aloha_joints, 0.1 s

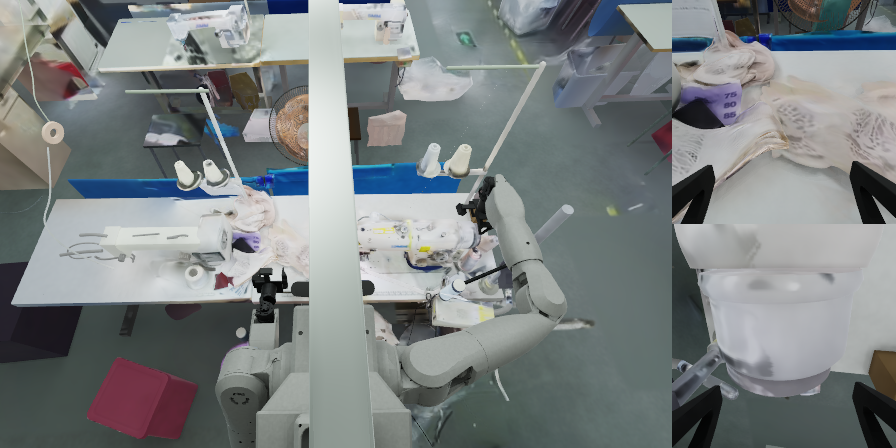R joints -65 -67 66 71 10 -2 96, 586 -578 252, -17 0 -99, 99 0 -17, 89. L joints -30 4 4 -125 4 25 -1, 456 255 135, 94 2 -34, 1 -100 -2, 89. Camera -117 -10 1471, 51 0 -86, -2 -100 -1
[-0.525, 0.074, 0.064, -2.184, 0.078, 0.439, -0.011, 0.99, -1.127, -1.161, 1.154, 1.235, 0.169, -0.031, 1.683, 0.99]

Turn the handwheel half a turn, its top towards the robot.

[-0.525, 0.074, 0.064, -2.184, 0.078, 0.439, -0.011, 0.99, -1.127, -1.169, 1.200, 1.237, 0.147, -0.038, 1.642, 1.00]
